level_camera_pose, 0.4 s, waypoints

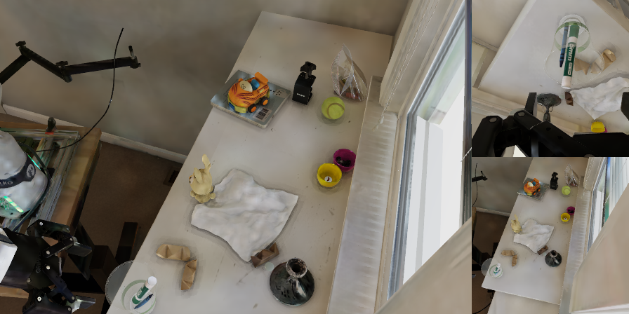R -236 626 223, 55 83 11, -29 7 96, 87. Camera 822, 0 80 60, 100 0 0
R441656306555583511471507596087

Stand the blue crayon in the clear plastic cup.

done
